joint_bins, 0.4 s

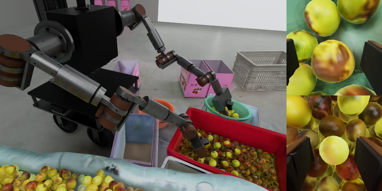R joints -32 94 154 16 -73 22 1, 768 -51 190, 40 29 -87, 54 -84 -4, 43. L joints -129 -90 117 -45 4 55 -21, 864 306 223, 54 3 -84, -26 -94 -21, 58. Torso joints 13. Base. Camera 741 -725 952, -35 75 -56, 90 43 0

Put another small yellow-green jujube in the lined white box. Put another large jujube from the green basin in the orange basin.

123 132 136 118 131 128 116 130 125 126 128 137 129 122 125 185 128 128 128 128
